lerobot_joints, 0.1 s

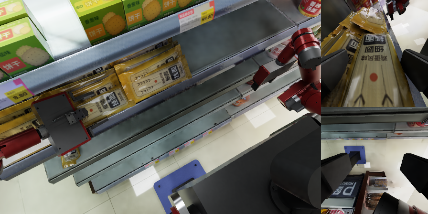R joints 140 -70 63 115 63 -141 -119, 290 -433 427, -2 1 -100, -1 -100 -1, 78. L joints -39 24 42 -109 17 -40 -77, 405 251 645, 24 -87 -44, -90 -2 -44, 78. Camera 103 194 1173, 37 -20 -91, -48 -88 0
{"right_j1.pos": 140.2, "right_j2.pos": -69.6, "right_j3.pos": 62.9, "right_j4.pos": 114.8, "right_j5.pos": 63.1, "right_j6.pos": -141.4, "right_j7.pos": -119.4, "right_grip.pos": 100, "left_j1.pos": -39.0, "left_j2.pos": 23.6, "left_j3.pos": 42.2, "left_j4.pos": -109.2, "left_j5.pos": 16.8, "left_j6.pos": -39.7, "left_j7.pos": -77.3, "left_grip.pos": 100}

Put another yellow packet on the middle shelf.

{"right_j1.pos": 140.2, "right_j2.pos": -69.6, "right_j3.pos": 62.9, "right_j4.pos": 114.8, "right_j5.pos": 63.1, "right_j6.pos": -141.4, "right_j7.pos": -119.4, "right_grip.pos": 100, "left_j1.pos": -35.5, "left_j2.pos": 23.9, "left_j3.pos": 38.6, "left_j4.pos": -107.8, "left_j5.pos": 18.3, "left_j6.pos": -40.4, "left_j7.pos": -78.8, "left_grip.pos": 89}
